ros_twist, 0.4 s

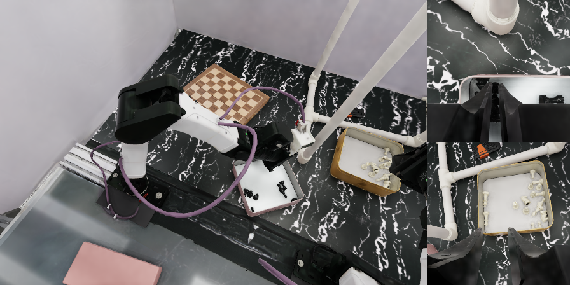R 269 -321 236, 90 -1 -43, -8 -98 -16, 30. L 259 -80 43, 50 -59 -63, -76 -65 0, 8. Camera -120 -10 712, 45 20 -87, 42 -91 1

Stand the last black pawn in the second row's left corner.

right_twist: {linear: {x: 0.000, y: 0.000, z: 0.000}, angular: {x: 0.00, y: 0.00, z: 0.00}}
right_gripper: {position: 0.029}
left_twist: {linear: {x: 0.006, y: 0.094, z: 0.115}, angular: {x: -0.02, y: -0.03, z: 0.17}}
left_gripper: {position: 0.001}
